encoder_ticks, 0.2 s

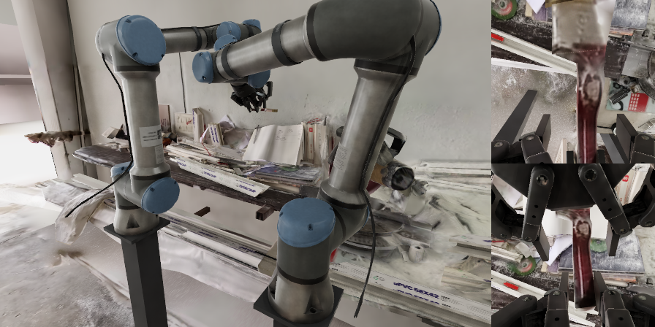R joints -14 -79 -109 -57 47 56, 418 81 397, 73 13 -67, 17 -98 0, 25. L joints -98 -89 -82 -98 85 -20, 459 91 400, 0 -9 -100, 20 -98 9, 64. Camera -496 -484 501, 80 53 -29, 55 -84 0
1891,1146,803,1400,2584,2680,25,938,1032,1119,930,3017,1823,64

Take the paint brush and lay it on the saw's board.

1891,1146,803,1400,2584,2680,0,940,1028,1152,901,3018,1824,64
